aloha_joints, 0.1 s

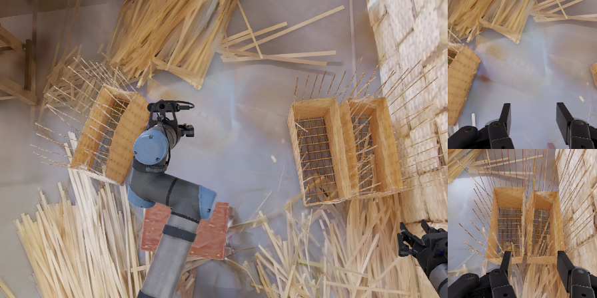R joints -93 -72 -110 -51 101 -14, 490 -383 414, 60 15 -79, 24 -97 0, 49. L joints 78 -76 82 -119 -82 -17, 705 297 339, 40 5 -92, 11 -99 -1, 48. Camera 438 2 1512, 18 12 -98, 13 -99 -10
[1.369, -1.323, 1.435, -2.072, -1.432, -0.293, 0.55, -1.625, -1.257, -1.924, -0.889, 1.758, -0.252, 0.56]

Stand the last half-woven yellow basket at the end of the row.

[1.475, -1.319, 1.457, -2.121, -1.467, -0.169, 0.55, -1.625, -1.257, -1.924, -0.889, 1.758, -0.252, 0.55]
